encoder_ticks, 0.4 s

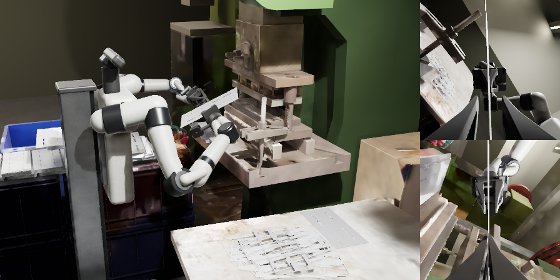R joints -10 31 -14 -130 -68 -56 -6, 384 56 339, 12 99 -3, -49 9 87, 1. L joints -14 76 -3 -104 101 54 -72, 432 211 354, 12 -98 18, -52 9 85, 24. Camera -335 -1691 915, 36 87 -34, 92 -38 0
1936,2405,1894,568,1276,1406,1974,1,1885,2911,2009,869,3195,2662,1227,24

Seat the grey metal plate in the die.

1938,2396,1858,577,1340,1466,1911,0,1769,2749,2008,1001,3003,2646,1100,24
